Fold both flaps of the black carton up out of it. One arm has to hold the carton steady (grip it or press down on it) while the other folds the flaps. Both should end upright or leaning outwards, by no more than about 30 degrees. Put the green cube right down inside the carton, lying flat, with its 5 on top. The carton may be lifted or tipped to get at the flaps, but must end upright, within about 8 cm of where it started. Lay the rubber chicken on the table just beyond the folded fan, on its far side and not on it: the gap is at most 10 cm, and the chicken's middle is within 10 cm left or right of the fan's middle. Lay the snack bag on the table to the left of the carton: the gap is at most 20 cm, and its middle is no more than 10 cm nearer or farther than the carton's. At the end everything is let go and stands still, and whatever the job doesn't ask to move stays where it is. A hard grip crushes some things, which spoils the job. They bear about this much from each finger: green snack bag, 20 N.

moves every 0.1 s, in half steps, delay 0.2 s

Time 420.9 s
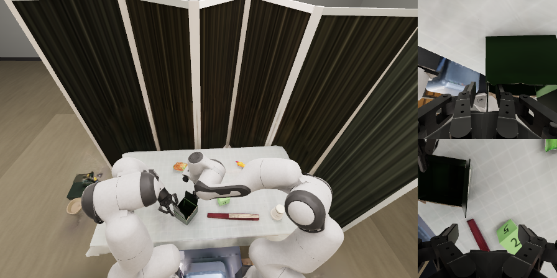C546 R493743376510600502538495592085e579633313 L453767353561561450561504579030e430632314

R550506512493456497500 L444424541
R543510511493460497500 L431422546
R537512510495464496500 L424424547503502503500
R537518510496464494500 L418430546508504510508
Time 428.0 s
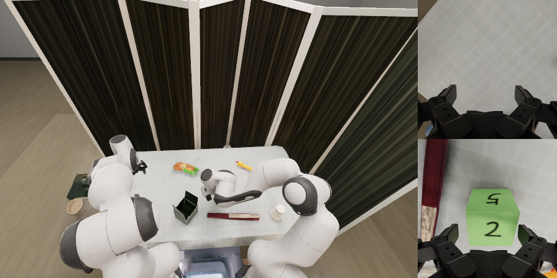C546 R526773383535593511468500595085e585643325 L396732388500600501566499575085e437623286

R488542508
R486536507
R483530508
R481526507
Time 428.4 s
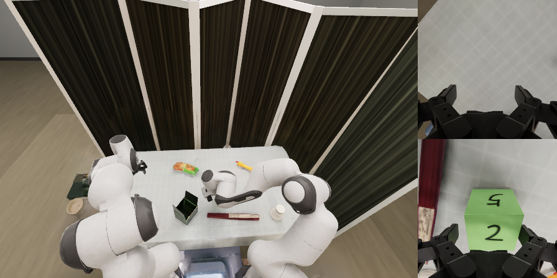C546 R527776383535593511468501595085e585644327 L396732388500600501566499575085e437623286

R481524509
R481524509
R481524509
R483520508
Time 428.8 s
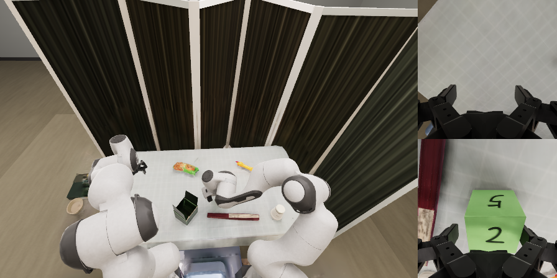C546 R527777383535593511468501595085e586645327 L396732388500600501566499575085e437623286

R488516508
R493508506
R498502504
R503496503
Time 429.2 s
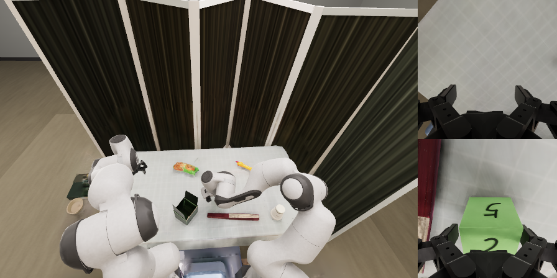C546 R525780383533594510468500595085e586647330 L396732388500600501566499575085e437623286

R504492500
R506492501
R505492498
R505492498
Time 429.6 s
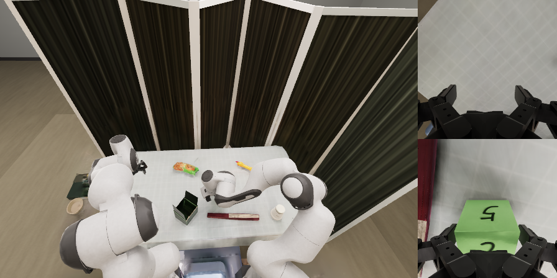C546 R524780384532594510469501595085e587649331 L396732388500600501566499575085e437623286

R505492498
R505492498
R505492498
R504494500
R504494500
R504496500
R505496498
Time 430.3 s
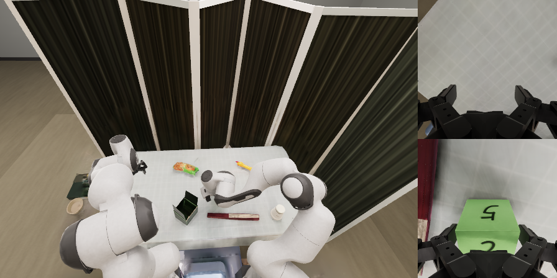C546 R524780384533594510468501595085e587648331 L396732388500600501566499575085e437623286

R503498497
R502500495
R501502494
R501502494
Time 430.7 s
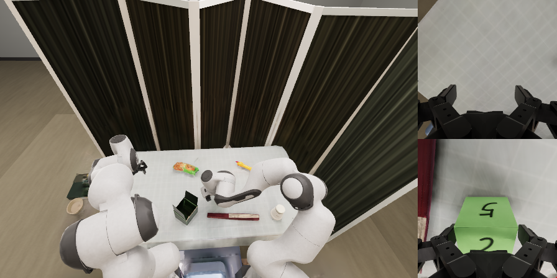C546 R525779384533594511468500595085e586648330 L396732388500600501566499575085e437623286

R500502496
R500502496499500502460
R501500498499500502460
R500500500499500502460
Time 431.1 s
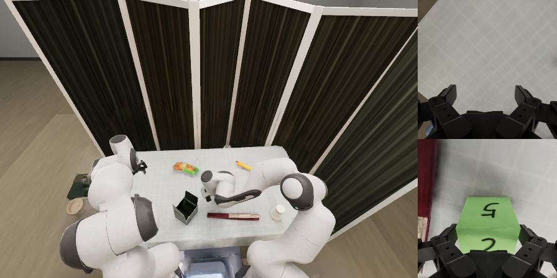C546 R525779384533594511468500595084e586648330 L396732388500600501566499575085e437623286

R500500500499500502460
R500502500499502502460
R500502500499502502460
R500502500499500502460
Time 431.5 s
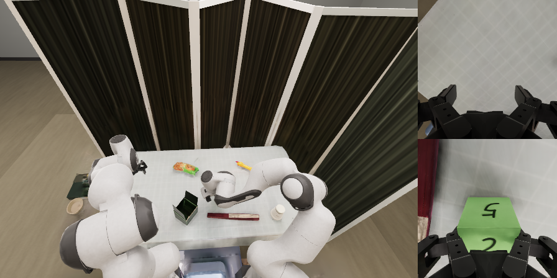C546 R525779384533594511468500595058e586647330 L396732388500600501566499575085e437623286

hold
hold
hold
hold
R496482498496508514490
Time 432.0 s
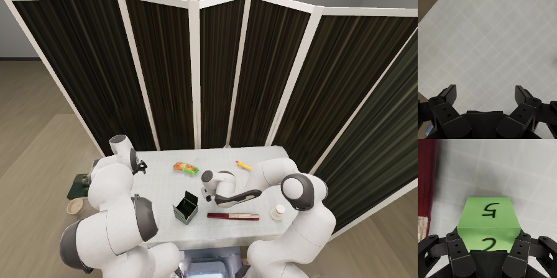C546 R525779384533594511468500595058e587647329 L396732388500600501566499575085e437623286

R495462498492518527490
R498456499492524538490
R504458502492524542490
R509468500494526543490
R504476495493526545490
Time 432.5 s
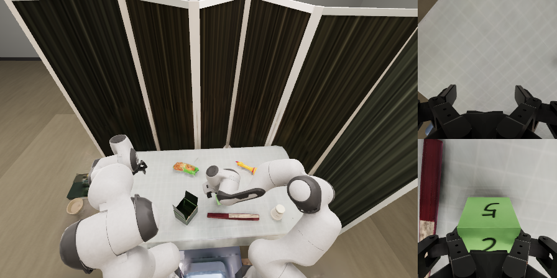C546 R524774384518598504480499598058e593646325 L396732388500600501566499575085e437623285

R497484492495524546490
R488486492493524549490
R482490492496524553490
R478490495497524556490
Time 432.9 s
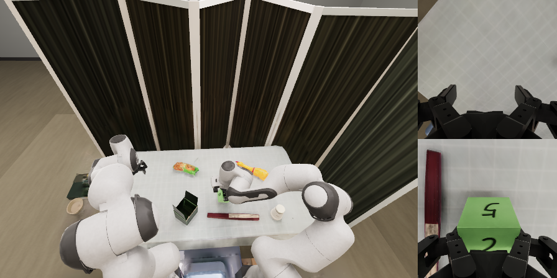C546 R527771384501600502494498600058e602646318 L396732388500600501566499575085e437623285

R476492494499526556490
R476492494499526556490
R476494496500528557490
R477496498503528556490
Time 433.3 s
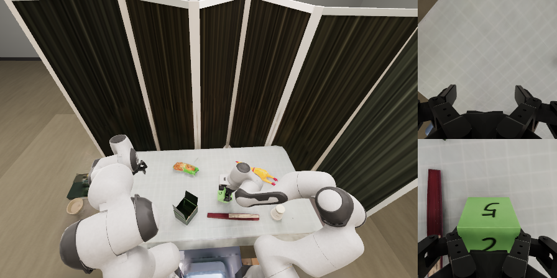C546 R527770384476597505509497600058e614650312 L396732388500600501566499575085e437623285

R477500498506528555490
R477500498508528554490
R477502498510528555490
R478502499511528553490
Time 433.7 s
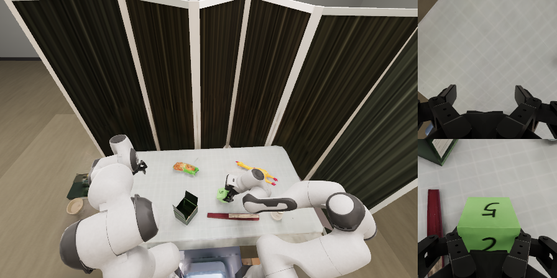C546 R527770384454588514525497597058e623657308 L396732388500600501566499575085e437623285

R478508499512528551490
R478512499514526550490
R477520498514524546490
R480528500517522541490
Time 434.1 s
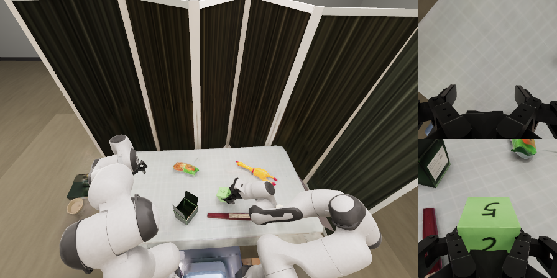C546 R527770384438573528539498592058e626662308 L396732388500600501566499575085e437623285

R483530503512514521490e460534583
R482532501509506509490e502550540
R483530494504502506490
R485524489503500508490
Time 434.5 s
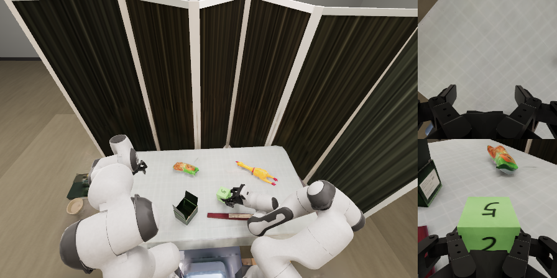C546 R526773385430557543552500585058e619664322 L396732388500600501566499575085e437623285

R483526490502498510490e552572493
R480530491500496509490e552574491
R478532490500496509490
R474532490499494508490
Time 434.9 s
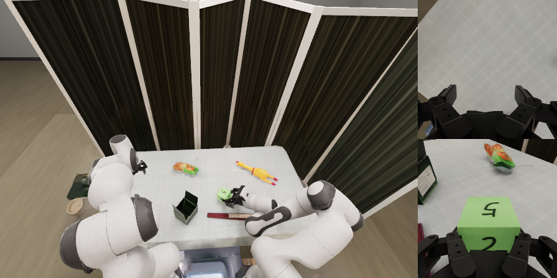C546 R527775385430556545554499584058e620667323 L396732388500600501566499575085e437623285

R471526491499494506490e537564495
R470522493498494504490e530554496
R470518493498494504490
R469512490498492505490
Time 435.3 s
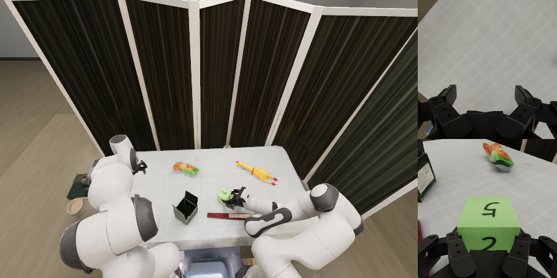C546 R528777385430555546555499584058e624671322 L396732388500600501566499575085e437623285

R470510489498492505490
R474512490498492505490
R476508494499494506490
R482508496500496504490e508526506
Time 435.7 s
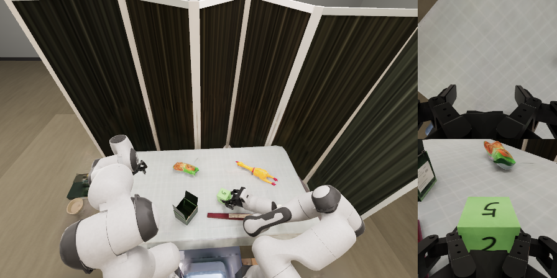C546 R527778385430555545553499585058e626674321 L396732388500600501566499575085e437623285

R487508499e503518508
R493506501
R500506504
R504504506
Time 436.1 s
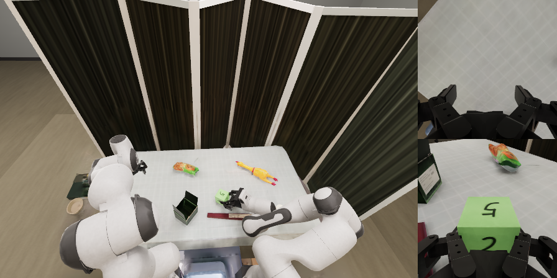C546 R524778383427553544552501585058e628677320 L396732388500600501566499575085e437623285

R505504504
R505504504
R504504502
hold
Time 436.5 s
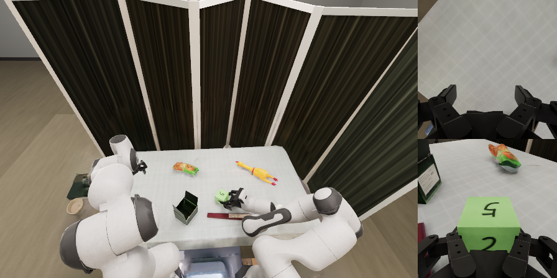C546 R524778384427553544552501585058e628678321 L396732388500600501566499575085e437623285

hold
R503500499498500499527
R503500499498500499527
R503500499498502499527
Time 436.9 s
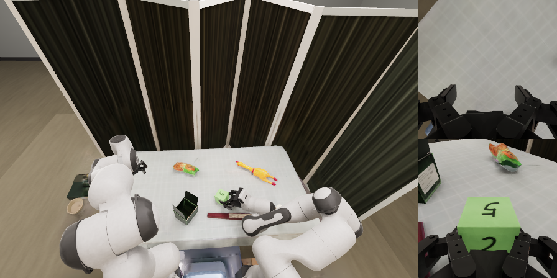C546 R524779384427553544552500586058e628678321 L396732388500600501566499575085e437623285

R503500499498502499520
R500496500498502499507
R500492500
R502490501
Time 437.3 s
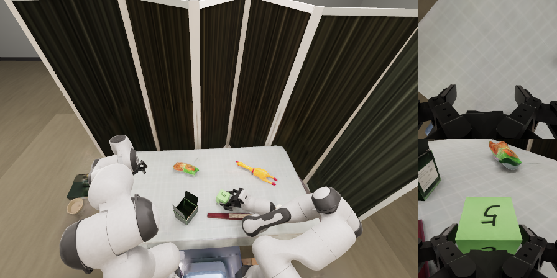C546 R524780384428553543552500586085e627678321 L396732388500600501566499575085e437623285

R502492501
R502492501
R501494498
R500496496
